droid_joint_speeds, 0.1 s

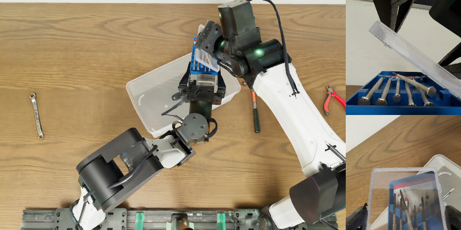R joints 23 98 92 -41 1 46, 440 -75 261, 63 23 -74, -25 -84 -47, 69. L joints -54 115 50 78 -47 3, 384 -57 227, 98 -10 15, -11 -99 9, 70. Camera 30 25 903, 31 0 -95, 1 -100 0

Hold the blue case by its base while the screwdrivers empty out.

[-0.20, -0.27, -0.52, 0.62, -0.43, 0.47, 0.38, 0.00, 0.00, 0.00, 0.00, 0.00, 0.00, 0.36]
